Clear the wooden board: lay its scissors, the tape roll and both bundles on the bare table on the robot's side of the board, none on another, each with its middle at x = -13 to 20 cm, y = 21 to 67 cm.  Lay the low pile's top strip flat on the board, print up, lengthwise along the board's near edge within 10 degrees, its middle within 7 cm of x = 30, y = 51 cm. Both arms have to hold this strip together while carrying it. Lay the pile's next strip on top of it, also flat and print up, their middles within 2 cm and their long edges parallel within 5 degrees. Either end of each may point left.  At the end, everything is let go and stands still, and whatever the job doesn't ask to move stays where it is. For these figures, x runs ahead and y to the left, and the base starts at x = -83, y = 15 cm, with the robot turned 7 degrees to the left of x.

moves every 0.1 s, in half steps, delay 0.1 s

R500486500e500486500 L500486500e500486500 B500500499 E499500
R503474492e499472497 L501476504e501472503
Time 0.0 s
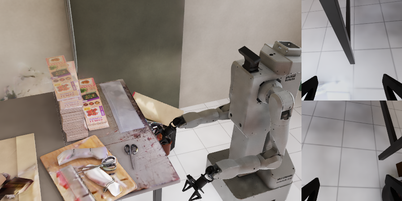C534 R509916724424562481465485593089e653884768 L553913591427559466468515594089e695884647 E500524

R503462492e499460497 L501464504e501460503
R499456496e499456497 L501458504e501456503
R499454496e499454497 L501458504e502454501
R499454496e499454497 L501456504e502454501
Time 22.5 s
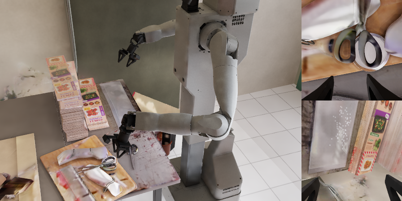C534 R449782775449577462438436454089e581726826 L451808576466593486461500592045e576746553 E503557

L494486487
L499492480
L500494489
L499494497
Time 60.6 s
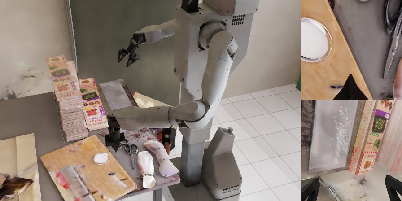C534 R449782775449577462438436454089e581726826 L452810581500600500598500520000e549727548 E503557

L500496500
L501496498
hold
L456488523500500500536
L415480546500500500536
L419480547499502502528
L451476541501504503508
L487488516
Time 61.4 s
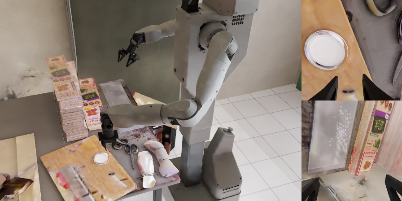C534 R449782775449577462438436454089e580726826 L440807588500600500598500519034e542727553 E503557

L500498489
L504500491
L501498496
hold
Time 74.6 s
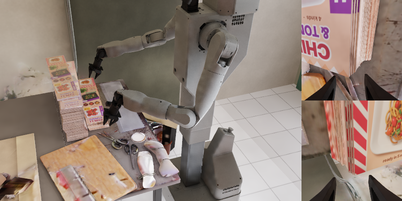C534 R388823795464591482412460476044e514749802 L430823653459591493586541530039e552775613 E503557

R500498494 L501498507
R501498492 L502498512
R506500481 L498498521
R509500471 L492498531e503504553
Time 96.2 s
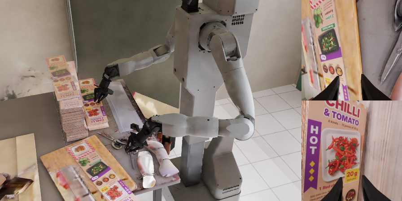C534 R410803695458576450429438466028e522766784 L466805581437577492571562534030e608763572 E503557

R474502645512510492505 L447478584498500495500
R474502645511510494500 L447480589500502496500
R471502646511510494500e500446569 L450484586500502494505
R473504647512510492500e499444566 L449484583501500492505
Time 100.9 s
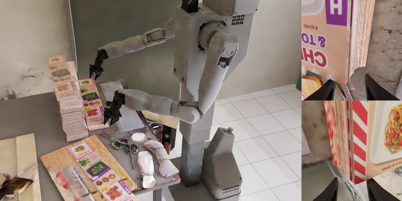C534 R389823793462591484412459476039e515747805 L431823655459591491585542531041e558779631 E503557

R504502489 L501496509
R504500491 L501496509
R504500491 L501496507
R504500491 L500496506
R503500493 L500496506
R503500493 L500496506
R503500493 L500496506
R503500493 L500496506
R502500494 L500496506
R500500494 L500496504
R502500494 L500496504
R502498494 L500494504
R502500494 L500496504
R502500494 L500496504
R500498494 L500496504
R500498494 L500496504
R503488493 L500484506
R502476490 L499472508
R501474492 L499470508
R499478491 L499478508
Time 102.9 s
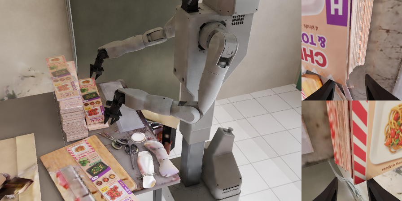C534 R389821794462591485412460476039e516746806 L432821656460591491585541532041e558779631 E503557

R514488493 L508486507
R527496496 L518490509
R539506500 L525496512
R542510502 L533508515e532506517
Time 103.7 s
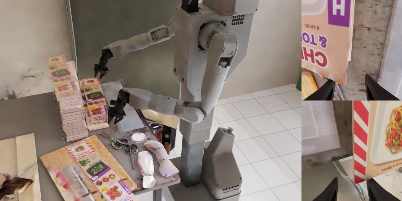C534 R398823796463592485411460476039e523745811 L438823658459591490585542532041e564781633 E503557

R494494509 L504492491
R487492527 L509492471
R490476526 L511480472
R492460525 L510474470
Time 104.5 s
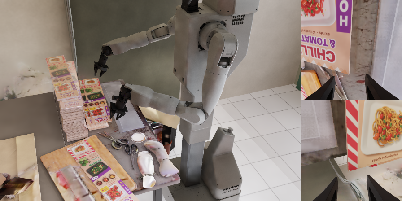C534 R398816796465591479412460474039e523742813 L440814659459591496586540531041e565781632 E503557

R491486527506504502500 L499502470494496500500
R494492526506504502500 L501504470494496500500
R492490525506504502500 L499504470494494500500
R492490525506504500500 L499504470496494500500
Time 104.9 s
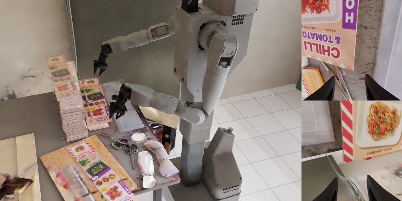C534 R398816796464591479412460474039e523741814 L440813658459591495586541531041e566781632 E503557

R493490519 L500502478
R494492510 L500500485
R495492507 L500500489
R496494505 L500498494
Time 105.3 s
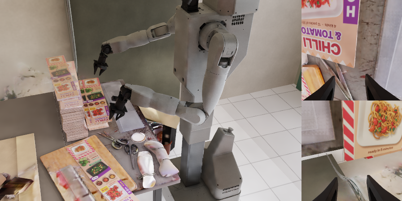C534 R397815797464591480412460474039e522741814 L440814656459591494586541531041e566781631 E503557

R497494503
R499496502
hold
hold
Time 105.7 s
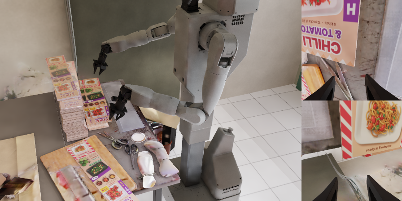C534 R397815797464591481412460474039e523741815 L440814656459591494586541532041e567781631 E503557

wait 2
R510498491492498503500 L501500507503506508500
R519500480486494509500 L506502513507510516500
R537508467478490513500 L517508522512516520500
R551516458473486513500 L523512529514520523500
R554522451471484514500 L521512534513520527500
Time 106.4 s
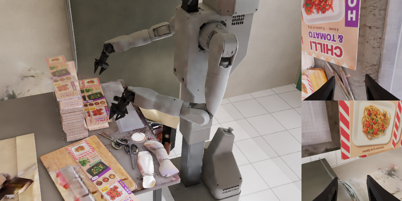C534 R400813794456584468418448475039e529741816 L440814659445583503581553526041e574783631 E503557

R551522454472486517500 L517512533510518530500
R543520452477490521500 L510512539505514530496
R535516451479492526500 L504512543503512531500
R526516452483494527500 L496512543498508532500
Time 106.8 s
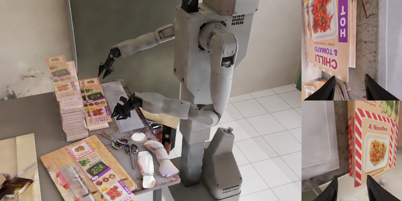C534 R407816785447569451431431478039e538746815 L440815664427567511568570521038e585784632 E503557

R521518452484494528500 L491514548496508531500
R504512457488496525495 L483514538496506526500
R491508462489498522495 L474508526496504522500
R474502468491498518500 L461500517497502518500
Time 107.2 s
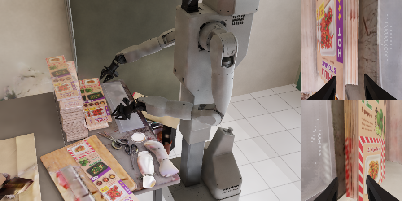C534 R408819776437553443446418483035e543752810 L438820670416553512554583516038e587784634 E503557

R462498470493500517500 L451492509496502516500
R461490478495500513494 L451484504497502514491e458494492
R467486480496500511494e477502488 L458480503497502512491e463494490
R487484488497500507487e490492503 L479480504500502506485
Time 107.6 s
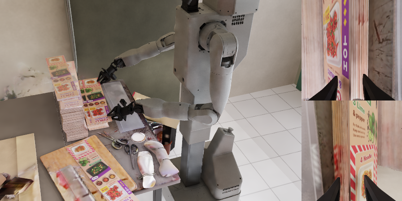C534 R401818771433545441454412486028e541755807 L430818672411544512545588513029e583784635 E503557

R503486497499500502491 L499484504499500502491
R506488507500500500475 L504486506500500500475
R502490505498500499481 L501488503500500500480
R502492501501500498490 L501492503501500498489
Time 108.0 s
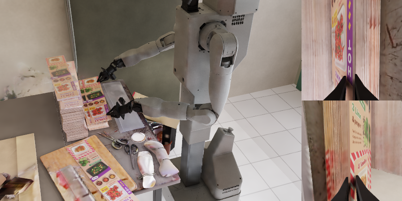C534 R400814771432541440457411487007e540755807 L429814672409541511542590512008e582784634 E503557

R506502500501500496493 L505504504502500494492
R506492502501502496494 L504496501503500493493
R504480500500502496494 L501486498503500493493e491496484
R496466499 L493468497502500494494e486496481
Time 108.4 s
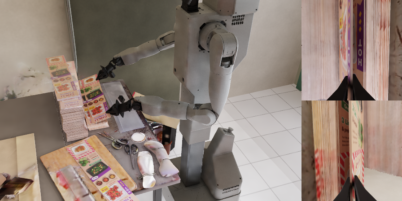C534 R400811771431542441457411487005e540753809 L428810672409541511542590513005e581784633 E503557

R491458494 L487460495
R493456495e496474522 L490456498
R499462497e500474522 L494460500
R501476503 L496472499
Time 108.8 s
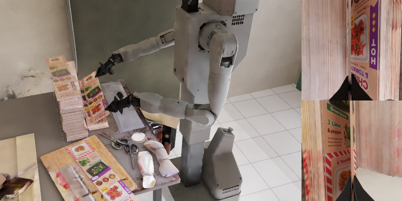C534 R399804770432544441454412487003e540751811 L427804672411544512545588514003e579784631 E503557

R500490500 L496484499
R499496502 L497492501
L497494501
R501496498 L498494499
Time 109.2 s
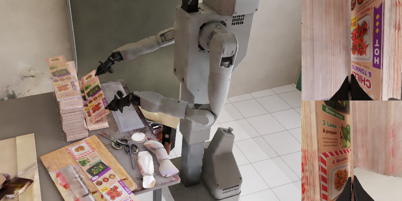C534 R399803770432544441455412486003e540749812 L427803672411543512545588514003e579784631 E503557

R501496498 L496492499
L498494499
L497494501
R500496500 L500496500
R500496500 L500496500
L500496500
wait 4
R500496500
hold
hold
R507490492 L506490491
R513484484 L513484484
R529478454 L529476454
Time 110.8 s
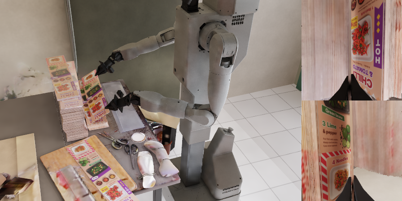C534 R400801769432543441455412487003e542749813 L428801671411543512545588513003e581783629 E503557

R542476428 L542474428
R549488395 L548486396
R547500377 L549500377
R546504363 L547504366
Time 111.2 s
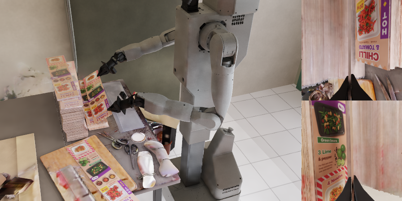C534 R407797751432543441455412487003e547751811 L435797653411543512544589513003e588783618 E503557

R544500363 L547502366
R540494363 L546500368e557474411
R540492363 L545498367e555470412
R540492363502496501497e497530460 L551498367
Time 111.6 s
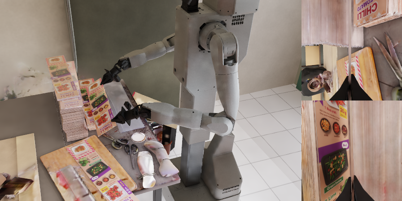C534 R416798725432544441454412487003e549758804 L443798626411544512545588513003e600779603 E503557

R540494367e493530458 L555496369498498499497
R539492369502494501497 L565498381500494500497
R540492374501492503497 L571500386500492500497
R542494374501490503497 L583504389500490500497
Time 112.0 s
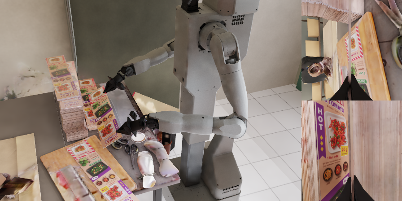C534 R424797699434543439455412486003e549765796 L454796601410543510544589514003e612772590 E503557

R546496374502488501497 L591504392501490498497
R547496377502486501497 L594506404501488498497
R527496427502490501497 L563504444500492500497
R529496428502490501497 L565504451500490500497e561460481
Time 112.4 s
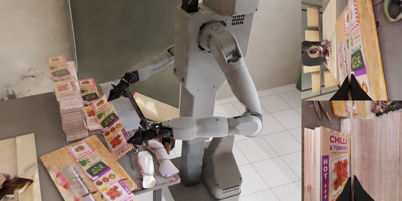C534 R433798677439544434456412483003e547770787 L470797581410544503544588517003e627765584 E503557

R519496454502492501497 L545500464500492500497e542470487
R531496424502488501497 L565502451500490500497
R522496446500492500497 L552500463501494498497
R531494424501490503497 L567500451500490500497
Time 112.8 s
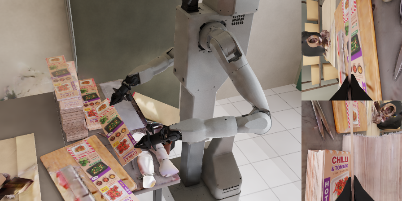C534 R437797666442544431457412480003e545773782 L480796573410543498542589520003e637759582 E503557

R523498449501492503497 L554504463501492498497
R533498423502488501497e480508470 L568506454501490498497
R522498446502492501497e482504480 L552504463500492500497
R531494422501488503497 L573502447502490501497
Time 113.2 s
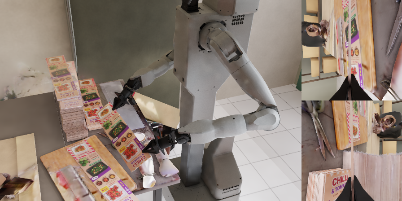C534 R443797654446544428458412478003e543775775 L491797564410544492541589522003e646753582 E503557

R537498403502484501497 L584502430502486501497
R541498381502482501497 L599504415501484498497
R521500388502486501497 L574510422503486499497
R502500404501488503497 L546514434503488499497
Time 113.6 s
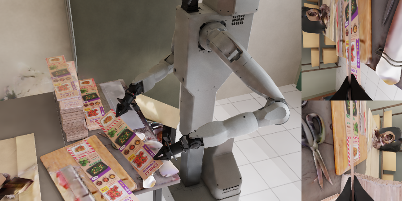C534 R450798635454544423460412474003e539778765 L506797549412544484539588525003e654748583 E503557

R474500419499492502497 L502508441500492500497
R454498428499494502497 L478510448
R434502439 L443504449e444532479
R420502446 L424500452e429536473
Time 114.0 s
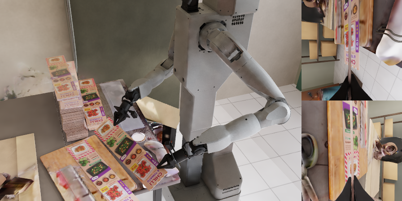C534 R443801621458544421461412472003e532780752 L504800538413545481539588528003e652748582 E503557

R445498469 L442494468
R444496469 L441496470
R466504482 L461498484
R448508473 L449504471
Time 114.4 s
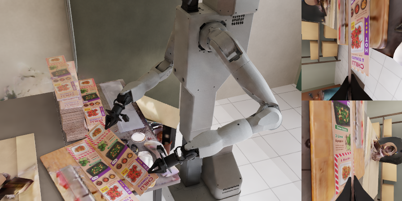C534 R433803615458544421461412472003e524779743 L493802533413545481539588528003e642753578 E503557

R463498479 L461496480
R445502469 L445498469
R463498479 L460496482
R447502472 L447498470
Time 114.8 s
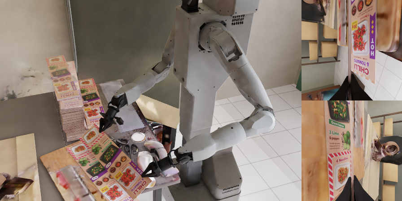C534 R424804611458544421461412472003e518778737 L485803528413545481539588528003e633756575 E503557

R465498479 L462496482
R451502472 L447498470
R437502464 L435500468
R442504468 L439500465
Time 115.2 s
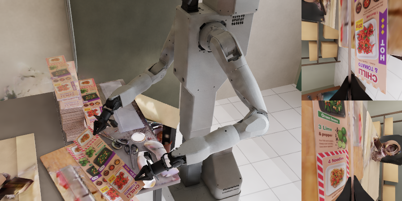C534 R416807606458545421460413472003e513775730 L476805524413545481539588528003e625759573 E503557

R457492474 L454490475
R480490485 L477490488
R495498496e487492499 L493496495
hold
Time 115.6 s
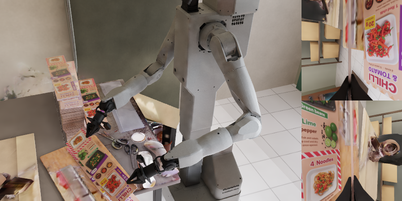C534 R410804602457543420461412473003e508772724 L470802519412543481538589527003e617760571 E503557

L501504503
L501504503
hold
hold
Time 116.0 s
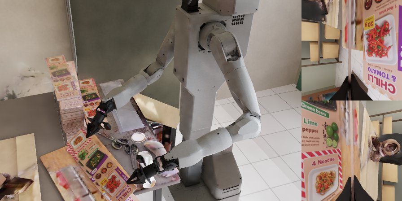C534 R410805603457543421461412473003e507772725 L470803520412544481538588527003e617760571 E503557

hold
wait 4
L500496500
R498508499 L500508500500498500497
R496518499 L499520502
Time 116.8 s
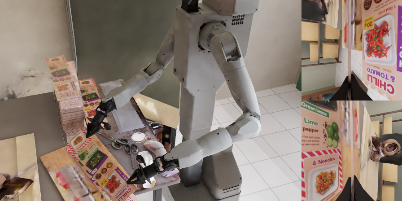C534 R410805603457543421462412473003e507772725 L470804520412543481538589527003e617761572 E503557

R493534501 L499534504
R492542503502498501497 L499544504500498500497
R495536502 L496530499
R496520500 L497518497
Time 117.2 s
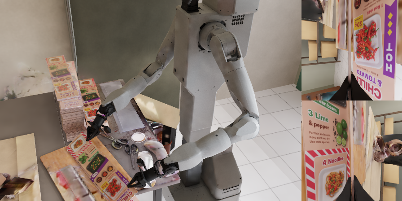C534 R409813603458544421463412471003e507772724 L470813522412544480537588529003e616763574 E503557

R499510502501502498514 L501510498501500498514
R506512502 L502508501
R508520507501500496500 L509518504502500494500
R513528510502500494493 L512526507505500493493
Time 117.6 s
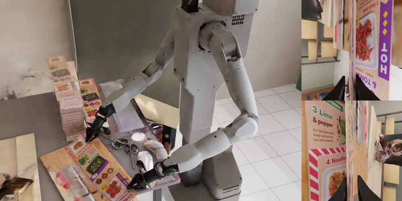C534 R409815603458545421462412471015e507772723 L470814521412544480537588529015e615763574 E503557

R511532511506500491492 L512530507506500490492
R511532509507502488500 L511532509507500488500
R510528508507502488500 L508522507508500490500
R510526506506500490500 L506522507508500490500
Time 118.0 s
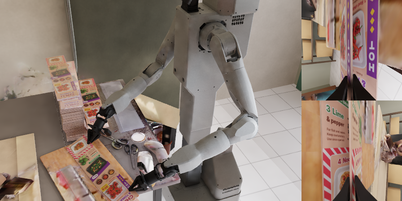C534 R410819604460548422459415468008e507772723 L472818521415548481541586531008e615764575 E503557

R509522506506500491500 L506518507505500493500
R509518506505500493500 L506514507504500495500
R508516507502500494514 L506510507504500495513
R509516506502500494514 L504510506504500495513
